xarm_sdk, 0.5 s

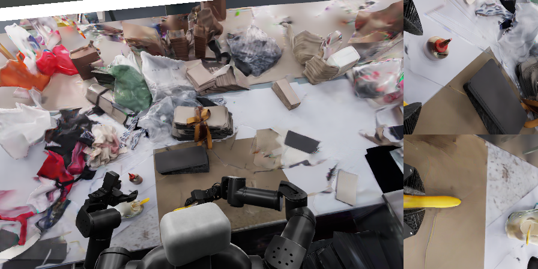R 286 50 17, -15 68 -72, 98 20 -1, 20. L 373 323 171, 54 -29 -79, -51 -86 -3, 92. Camera 57 -19 1247, 48 -2 -88, -4 -100 0
right.set_servo_cartesian([286.0, 49.7, 17.4, -179.5, -44.1, 101.4])
right.set_gripper_position(180)
left.set_servo_cartesian([373.4, 322.5, 171.0, -178.1, -37.6, -31.5])
left.set_gripper_position(850)

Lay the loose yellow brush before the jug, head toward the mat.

right.set_servo_cartesian([285.8, 49.6, 17.0, -179.7, -44.1, 101.5])
right.set_gripper_position(785)
left.set_servo_cartesian([373.1, 322.5, 170.7, -178.1, -37.6, -31.6])
left.set_gripper_position(849)
